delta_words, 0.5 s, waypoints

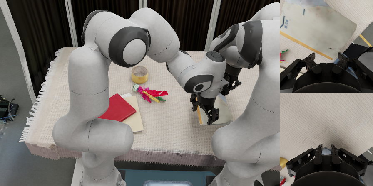R 398 981 955, -13 99 -5, 57 3 -82, 30. L 272 985 786, 1 100 -3, 57 -3 -82, 85. Camera 1098, 0 73 68, 100 0 0

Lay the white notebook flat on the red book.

R left 63 up 3 near 17 tipnear 2 cw 9 open 1 L left 82 up 8 away 14 tipaway 2 cw 9 tipright 2
